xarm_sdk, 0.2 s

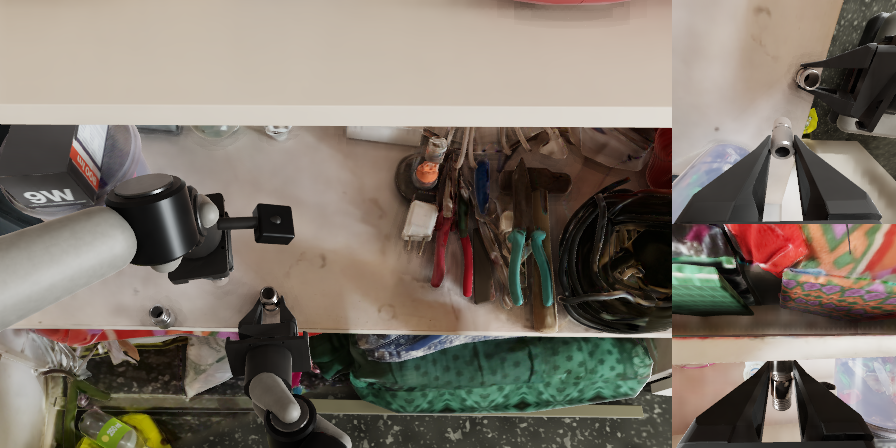R 473 -13 19, 90 8 -43, -8 100 0, 26. L 501 53 98, -1 0 -100, -99 -16 1, 26. Camera 250 -113 737, 44 2 -90, 1 -100 -1
right.set_servo_cartesian([472.8, -13.3, 19.4, 179.7, 64.6, -175.5])
right.set_gripper_position(249)
left.set_servo_cartesian([501.2, 52.6, 98.5, 179.7, -0.2, -80.8])
left.set_gripper_position(246)

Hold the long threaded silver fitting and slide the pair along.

right.set_servo_cartesian([472.8, -13.4, 19.4, 179.4, 64.6, -175.8])
right.set_gripper_position(0)
left.set_servo_cartesian([481.9, 25.3, 114.2, 179.8, -0.2, -74.2])
left.set_gripper_position(0)
